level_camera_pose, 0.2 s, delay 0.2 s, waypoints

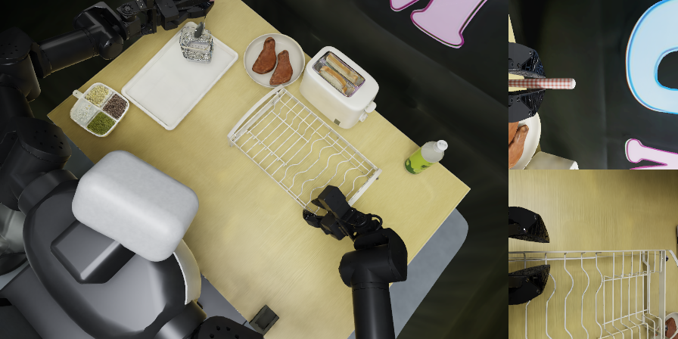R 161 1097 193, -41 82 39, 69 0 73, 30. L -135 984 801, 86 23 46, 48 0 -88, 13. Camera 1228, 0 96 27, 100 0 0
R540774298459582539569500573030 L466746450586523546548500412013

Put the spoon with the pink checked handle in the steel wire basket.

R540774298459582540569500572029 L464766450585525546548500412000
